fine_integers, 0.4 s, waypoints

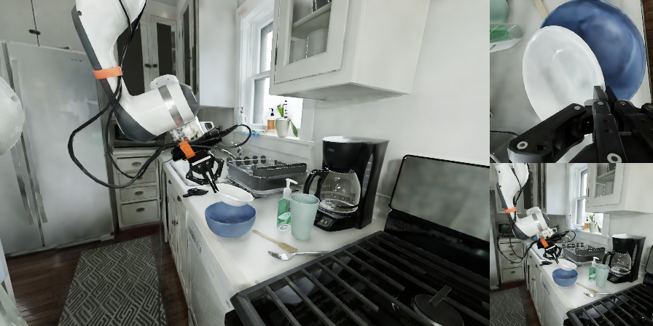R 506 -26 144, 30 -30 -91, -64 64 -42, 5. Camera 16 -403 365, 85 47 -21, 49 -87 4
50628,-2628,14394,-11157,26966,-5991,455

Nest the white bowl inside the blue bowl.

49274,-3509,6156,-11295,26930,-5854,0
